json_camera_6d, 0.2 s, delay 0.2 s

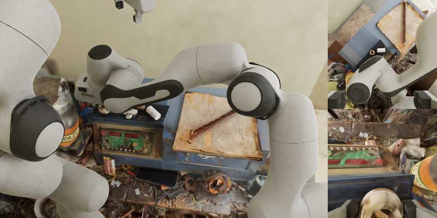R -223 -6 1102, -12 58 81, -98 -19 0, 48. L -93 -255 765, 0 69 72, 58 58 -56, 78. Camera 1090, 0 -69 -72
{"right": {"position": [-0.223, -0.006, 1.102], "rotation": [-0.154, 0.792, -0.590, -0.981, -0.193, -0.004], "gripper": 0.048}, "left": {"position": [-0.093, -0.255, 0.765], "rotation": [0.811, -0.419, 0.408, 0.585, 0.585, -0.562], "gripper": 0.078}}

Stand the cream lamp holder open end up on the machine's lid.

{"right": {"position": [-0.226, -0.007, 1.105], "rotation": [-0.154, 0.808, -0.569, -0.979, -0.201, -0.020], "gripper": 0.043}, "left": {"position": [-0.093, -0.255, 0.765], "rotation": [0.812, -0.418, 0.407, 0.584, 0.585, -0.562], "gripper": 0.078}}
